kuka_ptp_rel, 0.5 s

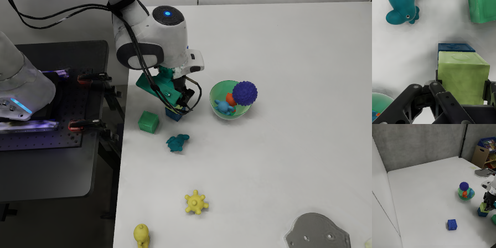R joints -4 30 1 -142 -11 172 -43, 453 -4 90, 1 -1 -100, -79 62 -1, 48. Camera 461 -462 789, 3 46 -89, 100 -6 0

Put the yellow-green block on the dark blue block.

PTP_REL {A1 0.11, A2 -0.04, A3 -0.05, A4 -0.01, A5 0.09, A6 0.02, A7 -0.12}
GRIP(88.0)
